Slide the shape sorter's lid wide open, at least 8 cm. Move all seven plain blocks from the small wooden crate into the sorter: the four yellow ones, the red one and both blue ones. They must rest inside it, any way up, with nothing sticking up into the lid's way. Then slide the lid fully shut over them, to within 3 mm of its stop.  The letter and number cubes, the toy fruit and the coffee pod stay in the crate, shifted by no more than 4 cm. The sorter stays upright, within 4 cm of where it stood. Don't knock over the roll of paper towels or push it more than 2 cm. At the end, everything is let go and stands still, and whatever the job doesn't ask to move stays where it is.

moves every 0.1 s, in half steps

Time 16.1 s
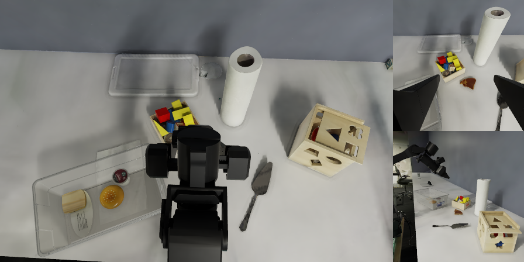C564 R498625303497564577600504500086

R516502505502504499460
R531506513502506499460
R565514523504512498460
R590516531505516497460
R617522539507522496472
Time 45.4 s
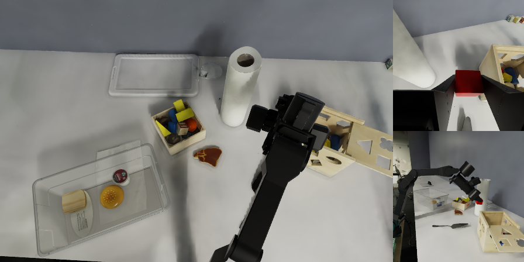C564 R561653334528567569593500462034

R585494481504526498490
R559496488504518498490
R545494491502514499490
R521496498503506501490
R506494499
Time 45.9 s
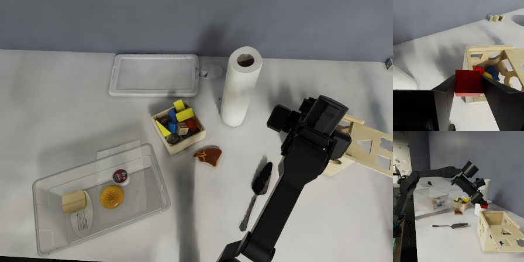C564 R573653332537566566587500451034

hold
hold
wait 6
R516500496
R531498491
R562498482502500499490
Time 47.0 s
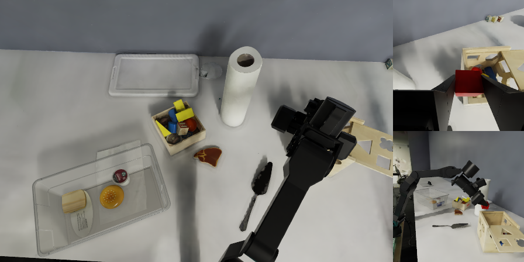C564 R577652331537565567587501451034

R585500477504498498490
R589520490
R581544504501498502490
R549558517497498504490
R525556523
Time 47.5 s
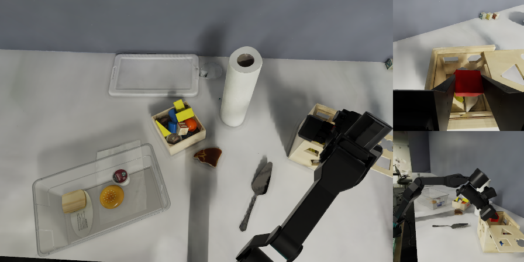C564 R594661330535565568588502452034

R513542516496500502490
R507530510
R505514504
R501506502
hold
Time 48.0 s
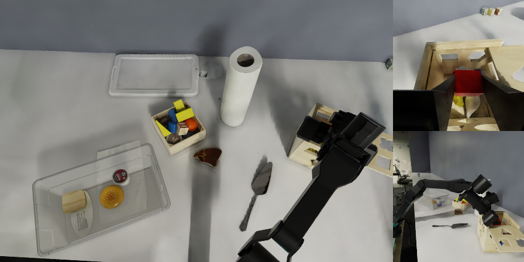C564 R595666332535566567588502452034

hold
hold
hold
R502498499498500501521
R502498499498500501521
R496484497502500499520
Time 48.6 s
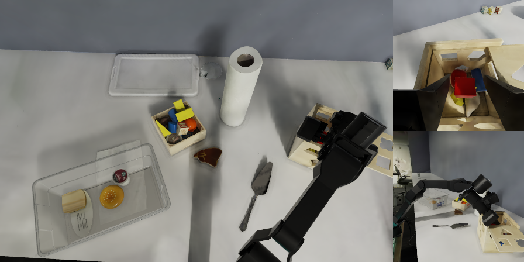C564 R595666332534566566588502452055

R495468496504500495500
R479446490509500495500
R465428489511500495500
R426446491505500502500
R395472497500502509500
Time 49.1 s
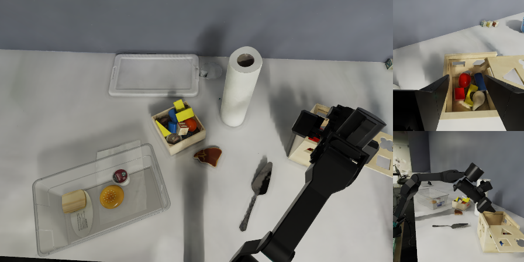C564 R585653330536562570588503452055

R372498500497504515500
R366504501495504516500
R363506500494504519500
R361508501494504519500
R363506500494504519500
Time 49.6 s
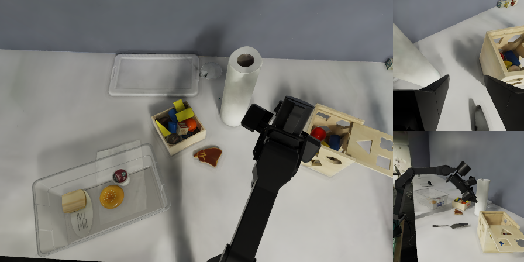C564 R551654331529569566585513449055

R363508500494504519500
R363508500494504519500
R363508500493504517500
R361506501493502517500
R361508501494502519500
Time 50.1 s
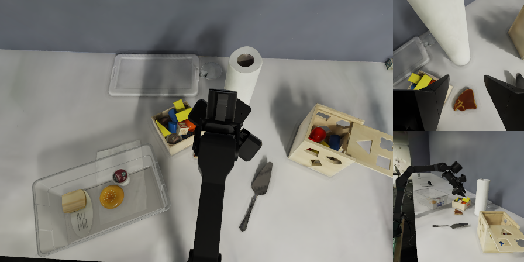C564 R515655331520576561581522446055

R364506502494504519500
R364510502494504519500
R363510500493504517500
R363512500493504517500
R374518504492504515500
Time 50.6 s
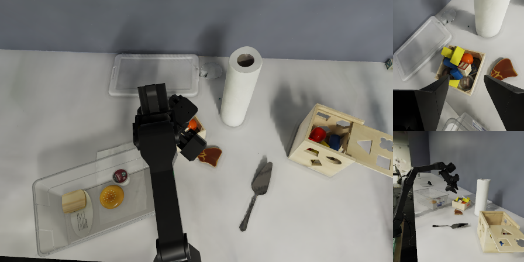C564 R481658331510582556575531442055

R387524508492502515500
R429542514488502508500
R461556520486502503500
R487550518487500500500
R496536513490500498500
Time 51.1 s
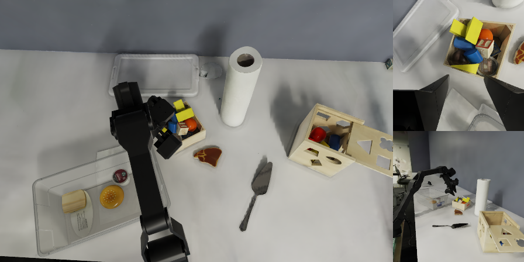C564 R468669335507588548573528437055

R501514506
hold
hold
hold
hold
